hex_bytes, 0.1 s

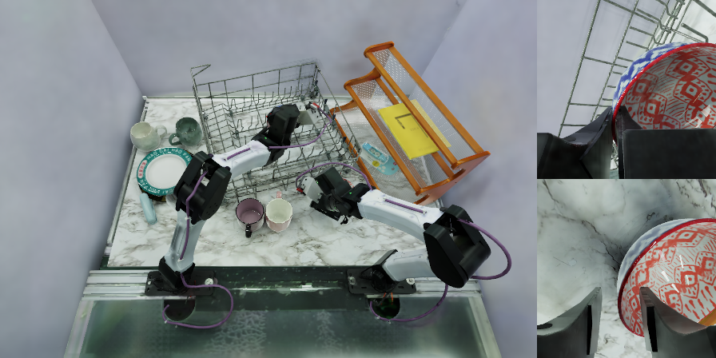R 221 900 406, -11 89 43, 44 -34 83, 36. L 37 754 695, 14 24 96, 48 83 -27, 6. Camera 948, 1 87 49, 100 -1 0

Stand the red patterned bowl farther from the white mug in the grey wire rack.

8008008008008008009A37E88148147E67F67FAFFF
